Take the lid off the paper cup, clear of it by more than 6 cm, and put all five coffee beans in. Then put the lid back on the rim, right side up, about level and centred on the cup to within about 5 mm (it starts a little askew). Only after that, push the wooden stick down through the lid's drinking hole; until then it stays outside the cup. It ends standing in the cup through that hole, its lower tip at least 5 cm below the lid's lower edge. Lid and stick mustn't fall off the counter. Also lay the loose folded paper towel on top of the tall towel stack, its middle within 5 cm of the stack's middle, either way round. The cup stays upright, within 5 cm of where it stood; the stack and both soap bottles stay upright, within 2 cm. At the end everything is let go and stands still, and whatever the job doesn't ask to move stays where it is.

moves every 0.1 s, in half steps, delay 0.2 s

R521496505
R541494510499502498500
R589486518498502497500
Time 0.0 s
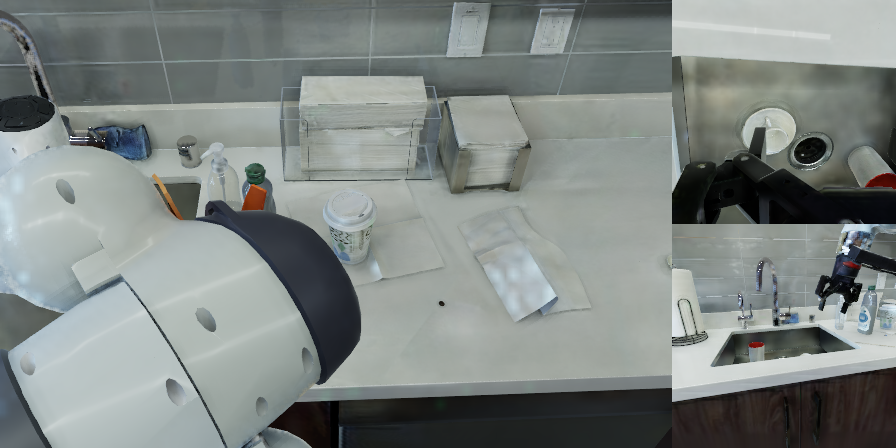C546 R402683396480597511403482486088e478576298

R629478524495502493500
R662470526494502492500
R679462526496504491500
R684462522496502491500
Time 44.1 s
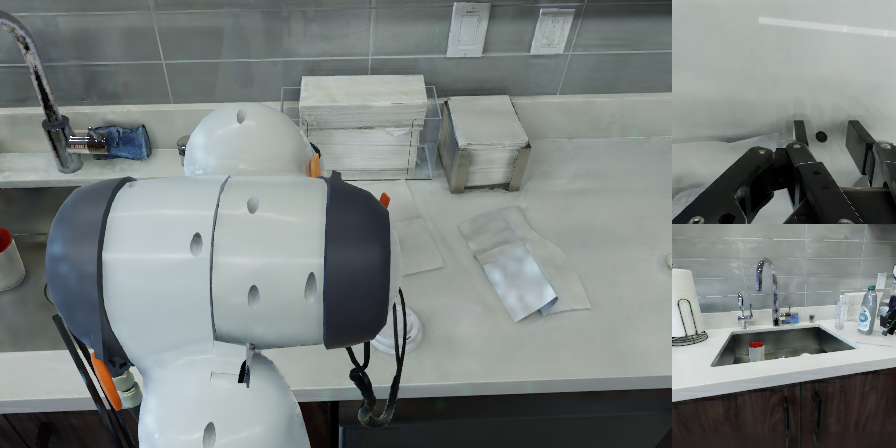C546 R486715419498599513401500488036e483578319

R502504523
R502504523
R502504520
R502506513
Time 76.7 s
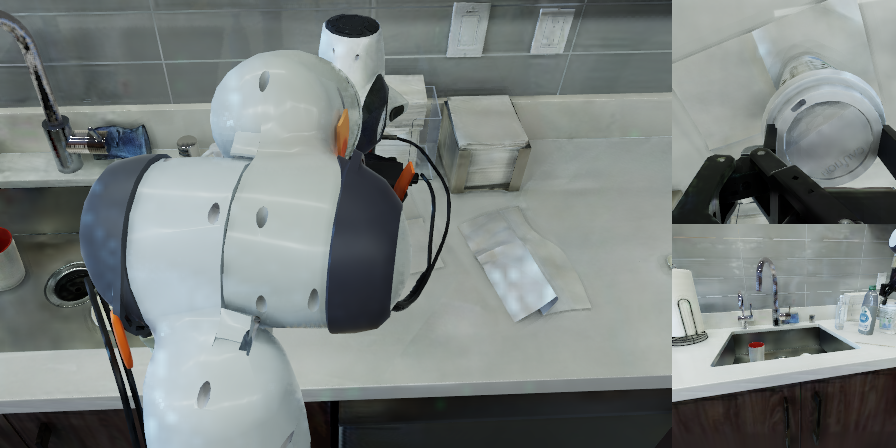C546 R507685443501599510401500512073e485580326

R502516513484500501490
R502516513485500503490
R501514512488500504490
R500514510492500503490
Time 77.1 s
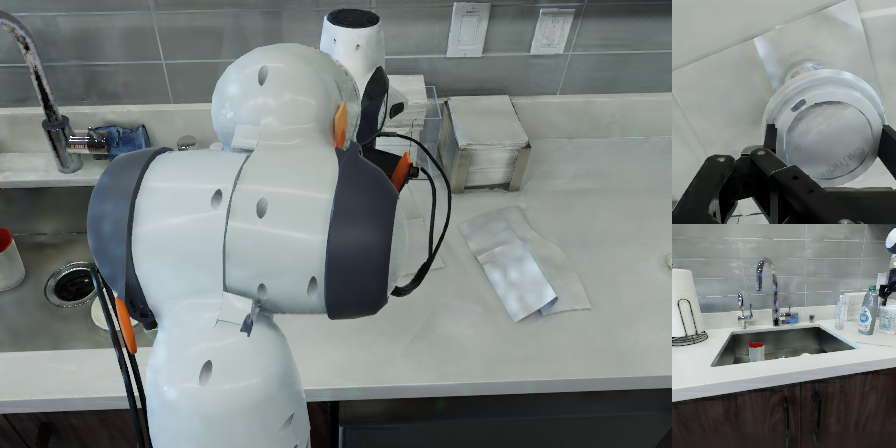C546 R507686443501600503401501512073e485581330

R499514508
R497514507
R497514507
R497514507
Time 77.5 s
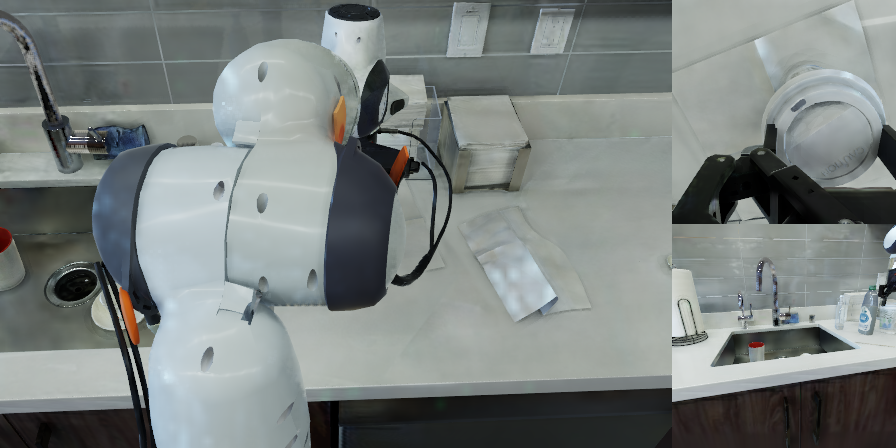C546 R508686444501600501401501512073e485582332

R497512507
R497512507
R499512506
R500512503
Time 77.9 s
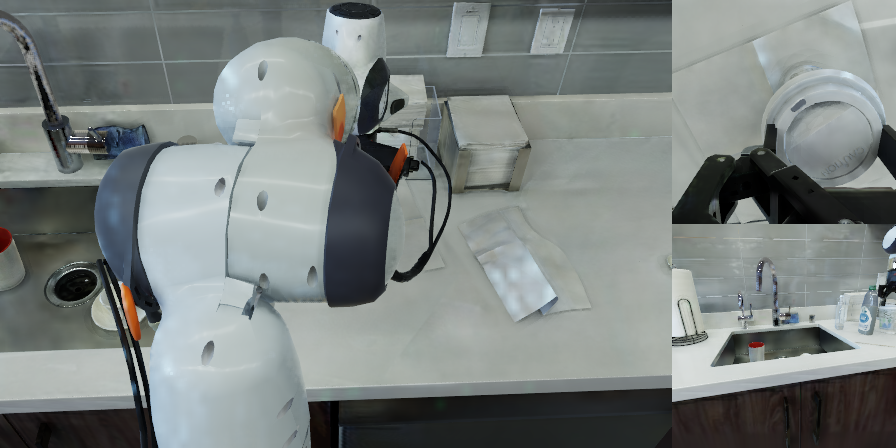C546 R507687444500600500401500513073e485583333

R501512502
R501512502
R501510502
R501510502
R501510502
R503510500
R503510500
R503510500
R503506500
R500500500
R500496500
R500490500
R500488497503498500490
R499486496506498498490
R499486491510498498490
R499484488516498499490
R497486482518498497490
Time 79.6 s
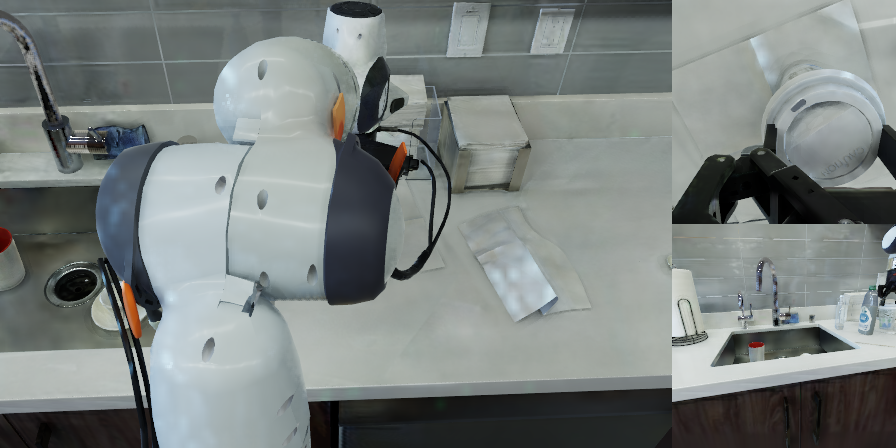C546 R507686445500600500401500513073e485583333

R496486476519498496490
R494486475515498497490
R494488475510498498490
R496486476508498497490
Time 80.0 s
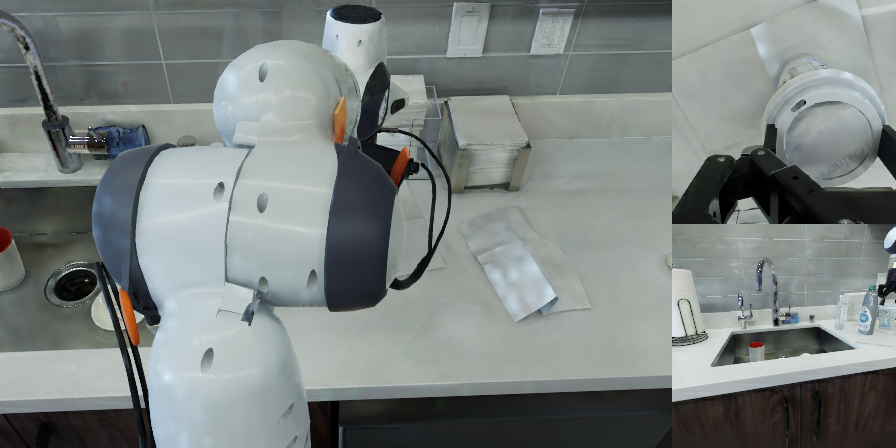C546 R508686446501600507401500513073e485582331

R495484479506498498490
R495484482506498498490
R496484481506498498490
R497488485
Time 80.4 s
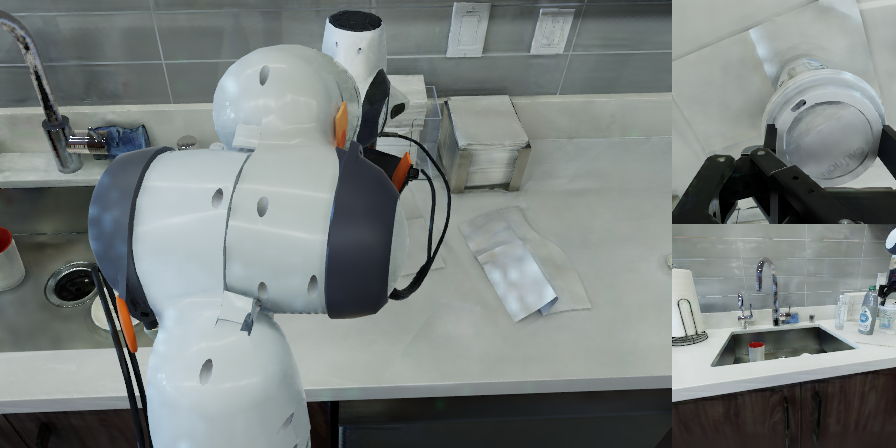C546 R507686445501600509401499513073e485581328

R498492490
R498498497
hold
R501504504
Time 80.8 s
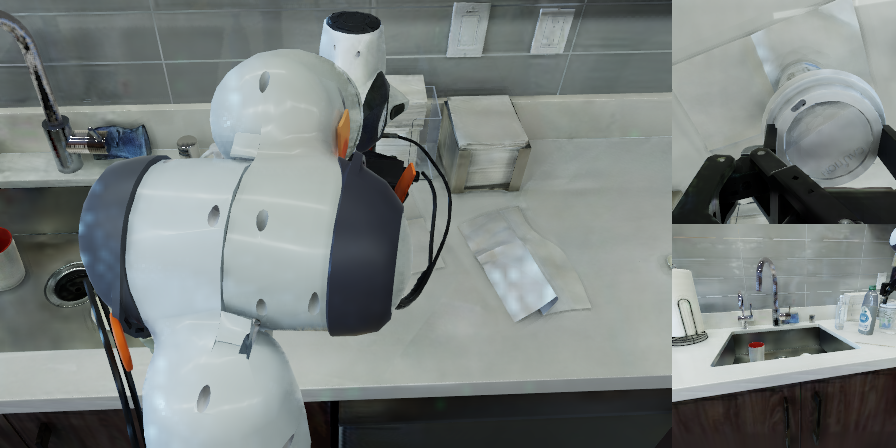C546 R507684442501599511401500512073e485579324

R502504506
R502504506
R505504507
R505504507
R503504505
R503502505
R502500506
